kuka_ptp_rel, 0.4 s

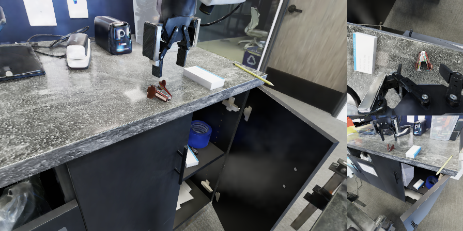R joints -17 40 30 -96 -28 132 7, 688 97 449, 6 -1 -100, -30 95 -3, 78. Camera 353 344 612, 64 -52 -56, -58 -81 9

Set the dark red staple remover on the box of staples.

PTP_REL {A1 1.78, A2 1.85, A3 0.02, A4 3.68, A5 0.33, A6 -3.63, A7 -0.85}
GRIP(77.4)
